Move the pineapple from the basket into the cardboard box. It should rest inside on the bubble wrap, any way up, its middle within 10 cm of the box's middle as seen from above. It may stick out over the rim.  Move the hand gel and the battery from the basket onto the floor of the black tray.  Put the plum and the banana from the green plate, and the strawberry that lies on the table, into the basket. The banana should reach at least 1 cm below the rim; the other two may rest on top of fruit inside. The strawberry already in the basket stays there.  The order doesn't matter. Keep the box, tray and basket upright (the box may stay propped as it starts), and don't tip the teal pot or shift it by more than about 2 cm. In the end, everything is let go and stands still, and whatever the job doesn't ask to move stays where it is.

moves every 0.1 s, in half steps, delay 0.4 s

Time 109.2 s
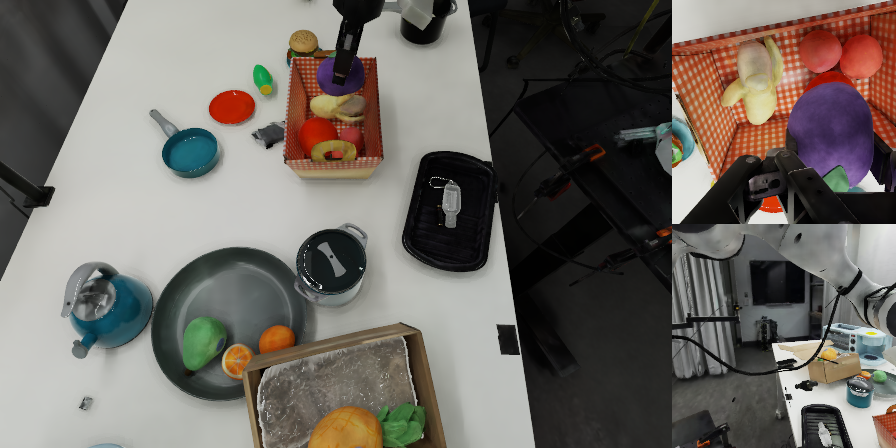C563 R503627386482598499483496402051e622518368

R501556503496504507490
R498550499497504508490
R500544500498504506490
R500530500498502506490
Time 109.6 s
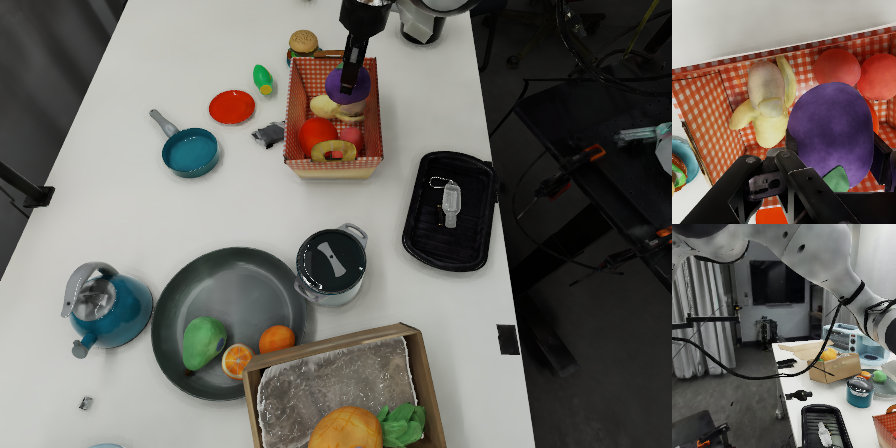C563 R506636389485599499483496402051e620520368

R500524500497502505490
R499520502497502505490
R498518503496504507490
R495520504497504508490
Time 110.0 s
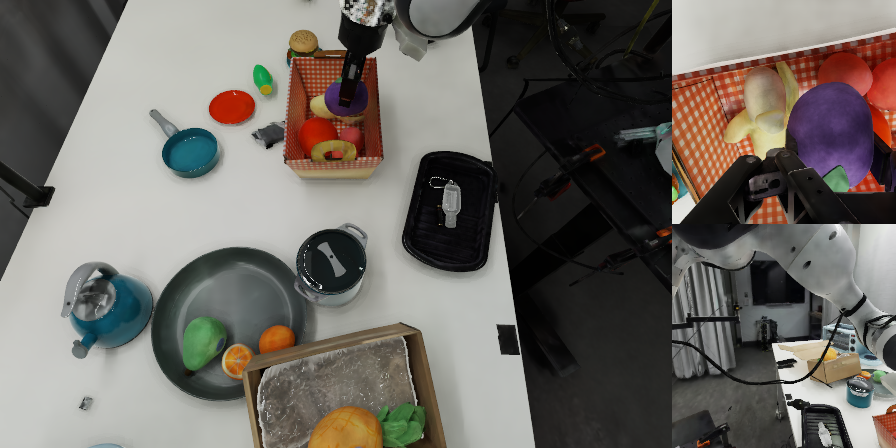C563 R505643389485599499483496402051e617523368

R495520504497504508490
R496522502498502506490
R496520502497502505490
R498518503497502505490
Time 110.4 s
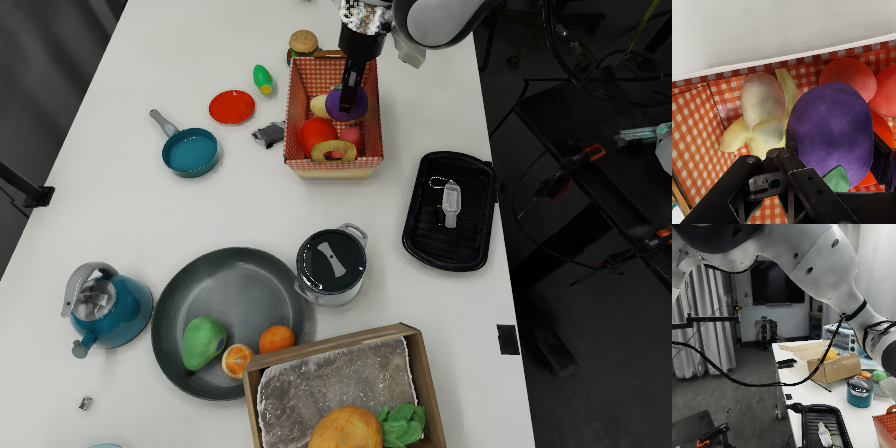C563 R505646388485599499483496402051e616524368

R499516504497504505490
R498514506497504505490
R499514504
R499514504
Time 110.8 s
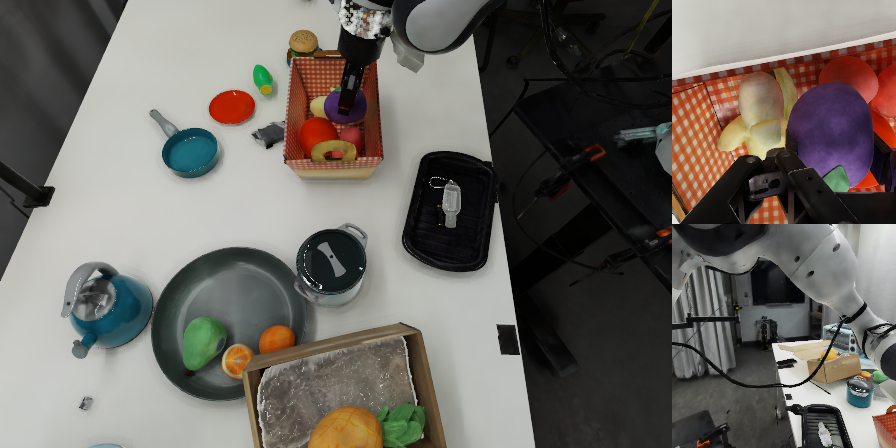C563 R505647388484599499483496402051e615525368

R501514506
R504514505
R505514503
R505512503
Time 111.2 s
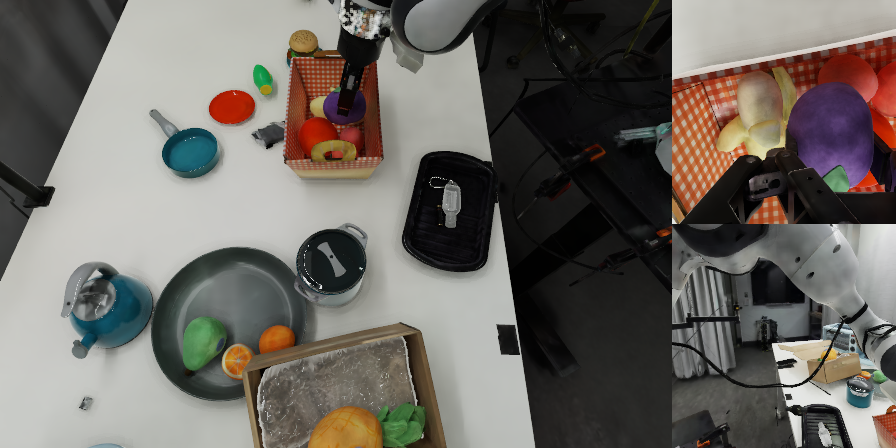C563 R504648388483599498483495402051e615525369

R505512503
R505510503502500501517
R504500501502500501517
R504492498500500500517
